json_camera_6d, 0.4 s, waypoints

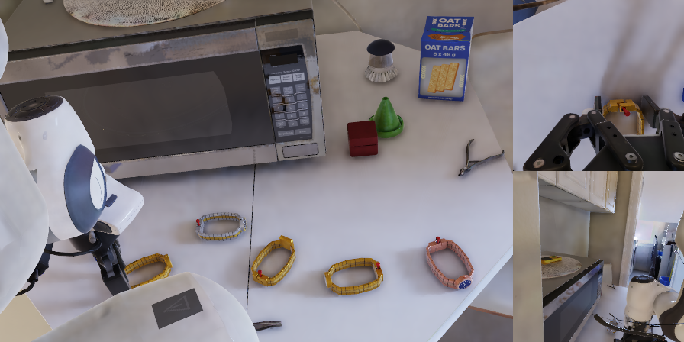R -213 176 881, 15 73 66, -37 -58 72, 53. Camera 691, -15 -73 -66
{"arm": {"position": [-0.213, 0.176, 0.881], "rotation": [-0.917, 0.354, -0.183, -0.370, -0.582, 0.725], "gripper": 0.053}}

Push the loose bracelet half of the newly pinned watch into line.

{"arm": {"position": [-0.213, 0.175, 0.879], "rotation": [-0.917, 0.353, -0.183, -0.369, -0.582, 0.725], "gripper": 0.053}}
